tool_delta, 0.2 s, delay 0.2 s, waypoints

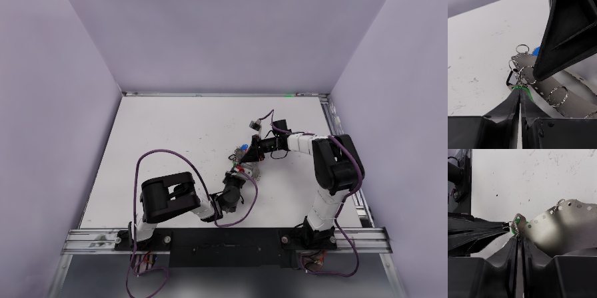R 83 766 415, -96 28 -7, 14 68 72, 2. L 51 764 381, 22 3 97, 95 22 -22, 4. Camera 854, 0 86 52, 100 0 0

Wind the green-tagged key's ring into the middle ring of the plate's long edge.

R498501499500499501498 L502501501500500501506
